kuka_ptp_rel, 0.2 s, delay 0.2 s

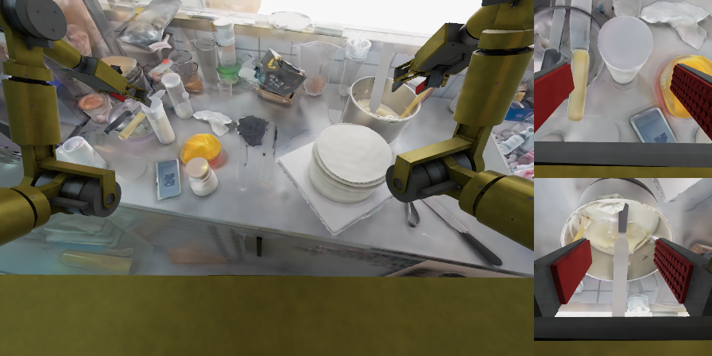R joints -34 103 -103 98 -11 -130 18, 596 -388 328, 46 -6 -89, 14 99 0, 55. L joints -136 -95 98 -93 -5 112 0, 643 393 221, 45 -11 -88, -23 -97 0, 80. Torso joints 184. Base. Head 0 57. Camera 60 0 707, 54 -2 -84, 0 -100 3

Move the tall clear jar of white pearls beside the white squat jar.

R: GRIP(55.1)
L: PTP_REL {A1 0.00, A2 0.00, A3 -0.01, A4 0.15, A5 -0.10, A6 0.00, A7 0.11}
L: GRIP(83.0)
